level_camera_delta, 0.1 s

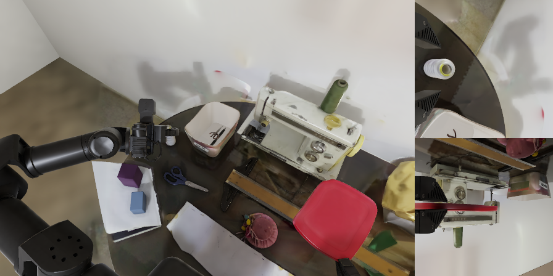R 348 699 53, -10 4 99, 0 -100 4, 11. L -176 758 524, 6 78 62, 100 -1 -9, 65. Camera 899, -1 84 54, 100 1 0

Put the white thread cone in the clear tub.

R500500500500500500489 L500511507500500500501
